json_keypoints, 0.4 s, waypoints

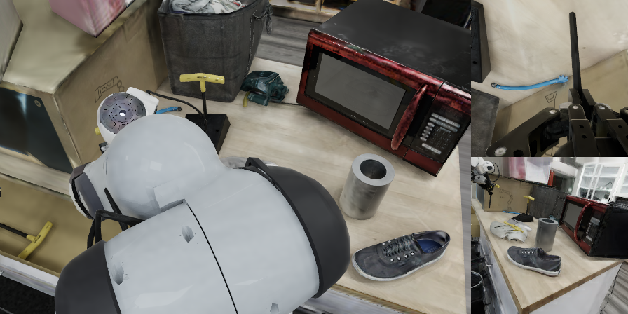R 344 353 191, 43 40 -81, -71 71 -3, 8. Camera -151 -93 854, 62 22 -76, 33 -94 -1
{"arm": {"points": [292.2, 305.2, 288.4, 354.3, 342.8, 191.8, 334.2, 362.9, 190.9]}}

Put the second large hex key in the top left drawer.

{"arm": {"points": [191.1, 363.6, 218.3, 227.6, 405.9, 111.6, 210.9, 417.0, 112.2]}}
